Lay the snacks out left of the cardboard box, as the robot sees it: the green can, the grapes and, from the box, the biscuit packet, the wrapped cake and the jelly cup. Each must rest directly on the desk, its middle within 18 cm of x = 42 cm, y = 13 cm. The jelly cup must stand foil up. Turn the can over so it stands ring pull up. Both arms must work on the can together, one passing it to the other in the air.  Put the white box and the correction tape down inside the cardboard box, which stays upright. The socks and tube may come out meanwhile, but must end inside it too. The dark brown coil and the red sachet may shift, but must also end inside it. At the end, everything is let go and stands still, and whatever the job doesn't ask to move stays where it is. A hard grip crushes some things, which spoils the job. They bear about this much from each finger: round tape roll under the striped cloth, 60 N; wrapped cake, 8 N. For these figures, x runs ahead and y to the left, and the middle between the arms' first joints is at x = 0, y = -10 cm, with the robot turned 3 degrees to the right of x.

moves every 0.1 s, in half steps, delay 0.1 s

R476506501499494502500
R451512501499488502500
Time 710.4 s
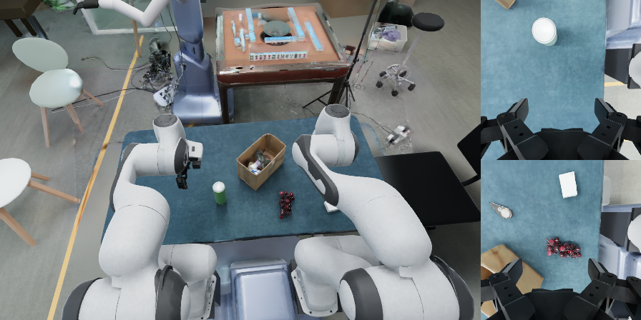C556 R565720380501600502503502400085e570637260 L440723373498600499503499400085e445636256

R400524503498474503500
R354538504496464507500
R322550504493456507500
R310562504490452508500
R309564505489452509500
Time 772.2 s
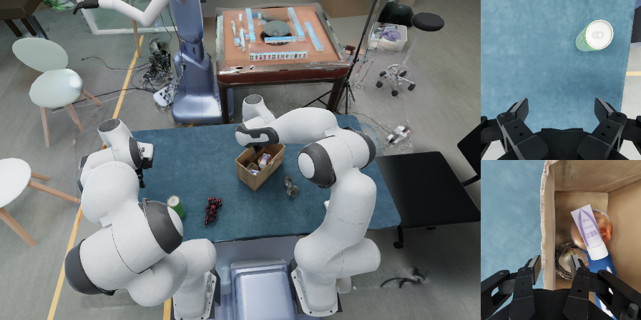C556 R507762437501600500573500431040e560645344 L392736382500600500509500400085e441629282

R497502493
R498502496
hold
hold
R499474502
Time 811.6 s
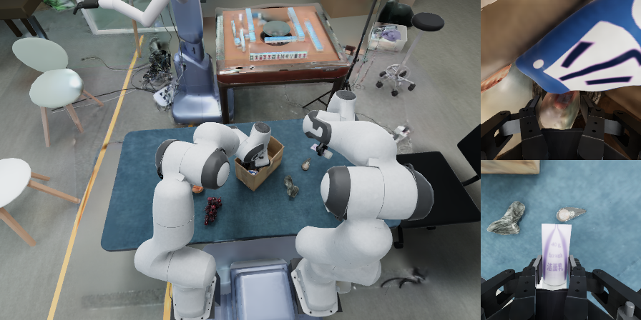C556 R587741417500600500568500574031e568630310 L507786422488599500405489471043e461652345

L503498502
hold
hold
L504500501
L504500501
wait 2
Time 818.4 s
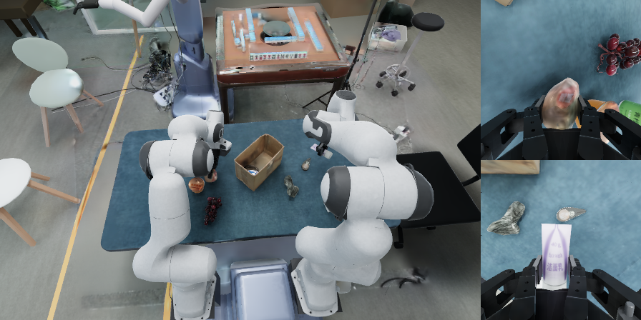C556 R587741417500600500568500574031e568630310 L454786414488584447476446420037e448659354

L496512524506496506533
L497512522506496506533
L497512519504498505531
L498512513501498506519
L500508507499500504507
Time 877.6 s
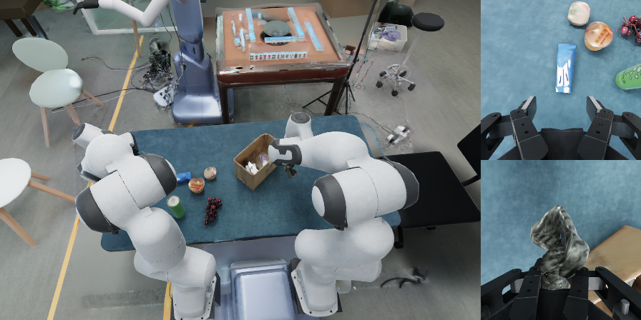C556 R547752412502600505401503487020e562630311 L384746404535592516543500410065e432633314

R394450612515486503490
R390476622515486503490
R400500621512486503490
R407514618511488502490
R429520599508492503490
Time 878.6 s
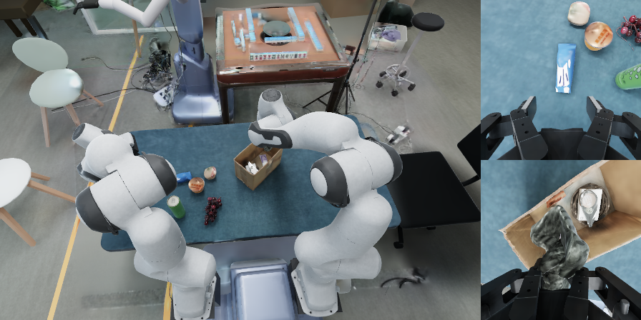C556 R522743438499598518403503475020e564634327 L384746404535592516543500410065e432633314

R500508514
R500510514
R499510512
R499510509
R498508506
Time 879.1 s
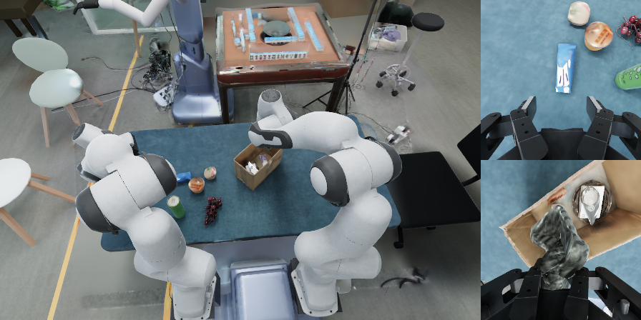C556 R522744439499598520403504475020e564635327 L384746404535592516543500410065e432633314

R499502504
hold
hold
hold
hold
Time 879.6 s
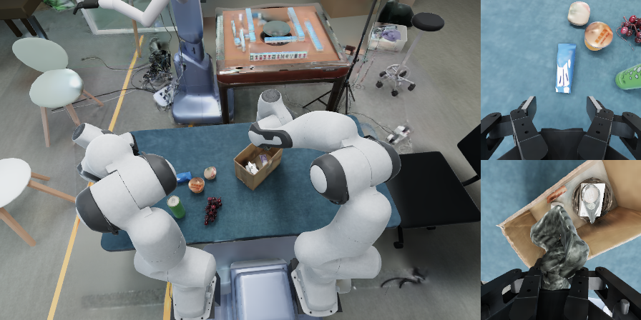C556 R521744440499598520403504475020e564635329 L384746404535592516543500410065e432633314

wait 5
R501526496
R501552496
R501596496
R498632496
R495656497
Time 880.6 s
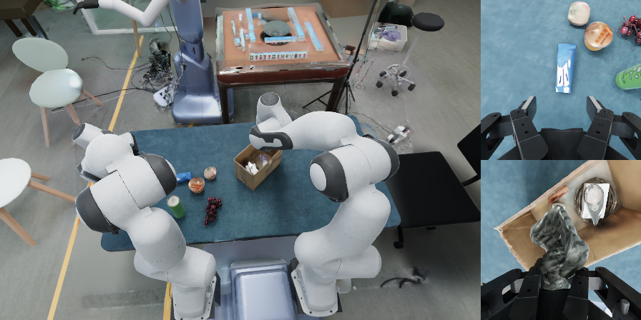C556 R522752440501598520403506475020e564638333 L384746404535592516543500410065e432633314

R493662496
R492638497e479550575
R493612500e470542559
R496578502
R495552504
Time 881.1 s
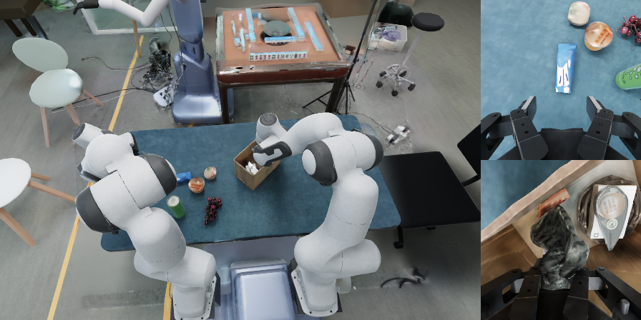C556 R522778439500598519403505474020e563645345 L384746404535592516543500410065e432633314

R496526507
R497512508e486506507
R499504509e488504504
R499504509
R498504506501502503522
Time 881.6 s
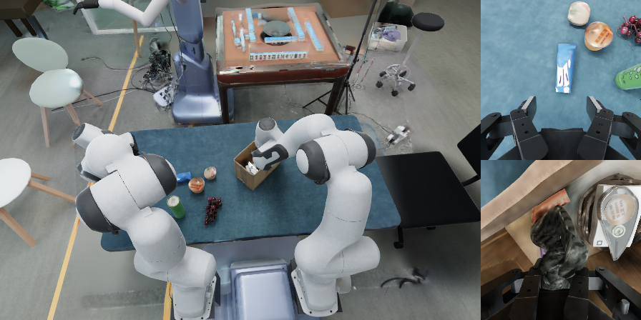C556 R521781439501598520404506474020e560647347 L384746404535592516543500410065e432633314

R499502504499502504522
R498502503498502503522
R496504502498500503513e488502499
R496504502e488502499
R496502502
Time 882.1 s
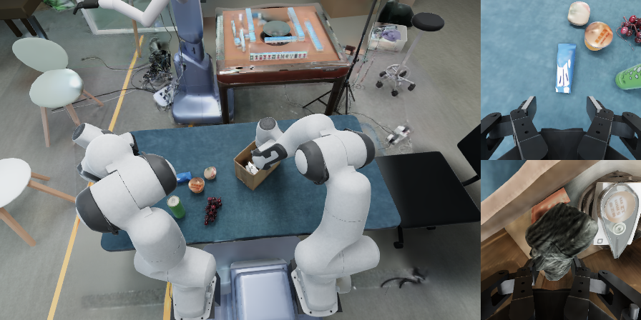C556 R522781439499598519403504476041e559647347 L384746404535592516543500410065e432633314

hold
hold
hold
hold
hold
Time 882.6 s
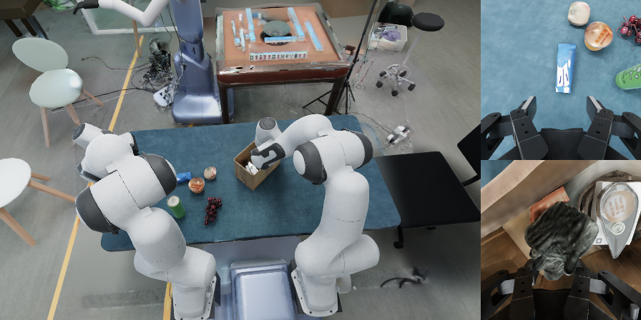C556 R521781440499598519403504474041e558647347 L384746404535592516543500410065e432633314

hold
hold
hold
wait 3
R501478498
R501454498
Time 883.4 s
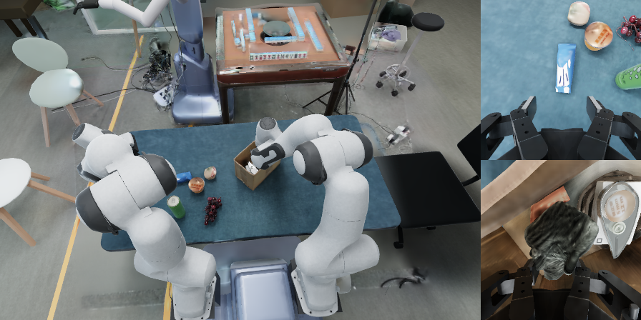C556 R521781440499598519403504474041e558646346 L384746404535592516543500410065e432633314

R501408498
R502364494
R505326489e509430393
R511306483e510428380
R527306477
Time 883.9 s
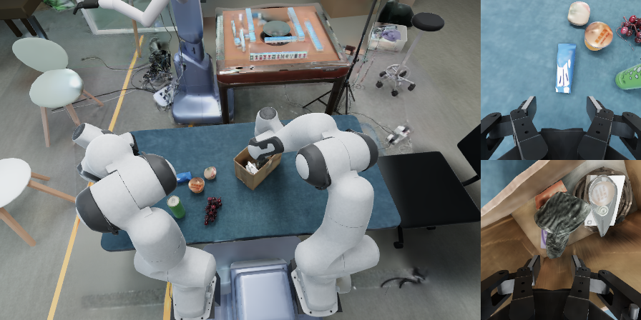C556 R519762443498598519403503474041e559641339 L384746404535592516543500410065e432633314

R539316471
R578350463
R611380459
R635422455
R643454451
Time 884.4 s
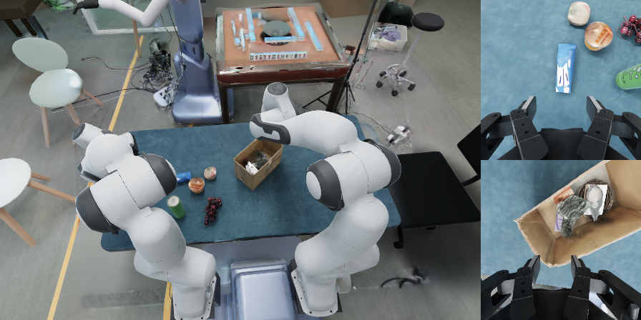C556 R530734441498598520404503473041e562633322 L384746404535592516543500410065e432633314

R618478449
R589488449
R552492455
R527492460
R514492464
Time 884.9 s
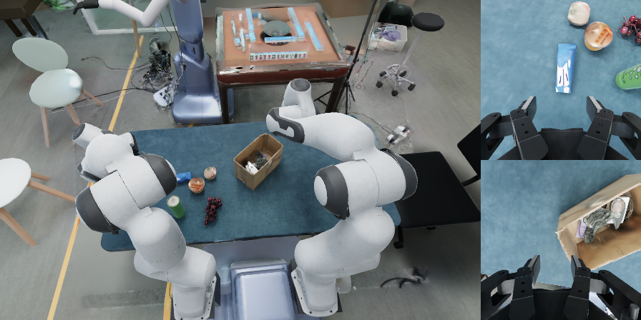C556 R545731439498598519404503474041e565631316 L384746404535592516543500410065e432633314

R512494467
R512494467
R512494467
R513492470
R510492478
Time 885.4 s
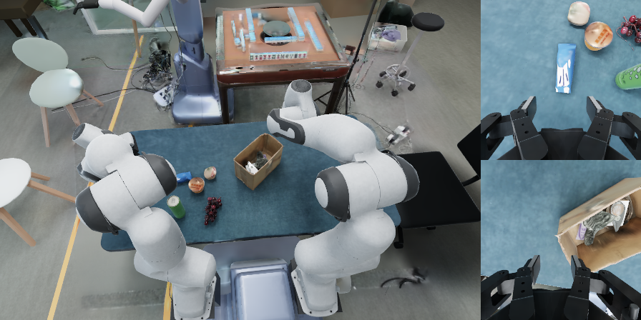C556 R546731436499598519404504474041e565630314 L384746404535592516543500410065e432633314

R506494487
R502498497
R501502503
R500506507
R499506509
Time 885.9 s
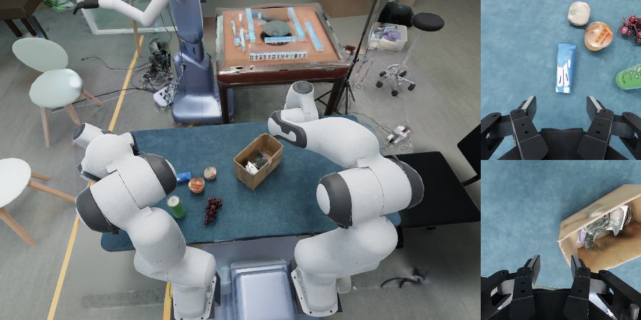C556 R547730433499598519403504474041e565630311 L384746404535592516543500410065e432633314

R499504509
R497504508
R497504508
R497504508
R499504509
R499504509
R499502509
R499500509
R499498509
R498498506
R499498504
